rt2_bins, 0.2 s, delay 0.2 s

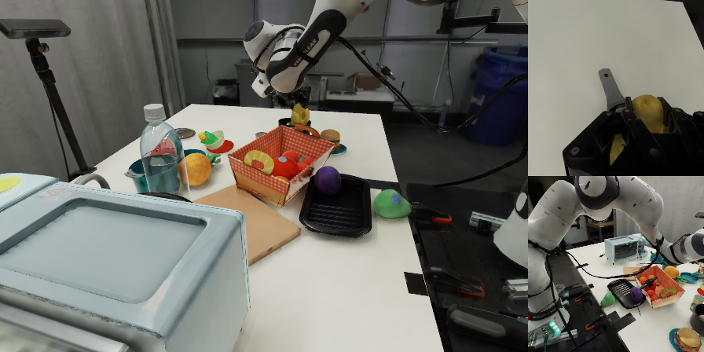R 545 -455 118, -31 -57 -76, -95 18 25, 38. Camera 410 579 439, 22 -84 -49, -97 -24 -1

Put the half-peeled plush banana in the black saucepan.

0 128 128 128 128 128 128 254
